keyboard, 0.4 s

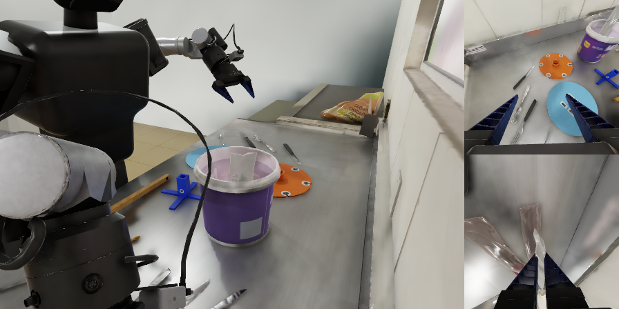R -87 367 102, 28 87 -40, 84 -43 -34, 13. L 40 222 996, 54 59 -60, -75 2 -66, 103. Camera 424, 0 41 91, 100 0 0

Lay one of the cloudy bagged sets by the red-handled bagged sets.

R> f21 w1 z39
